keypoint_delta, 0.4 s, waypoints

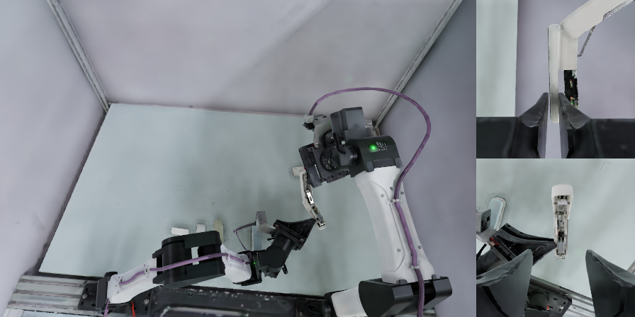R 227 655 373, -16 88 45, 93 -3 37, 56. L 233 825 309, 54 -1 84, -1 -100 -1, 9. Camera 938, 2 84 54, 100 -2 0

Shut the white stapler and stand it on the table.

R487536548491497502498496509 L500500500500509500500491500
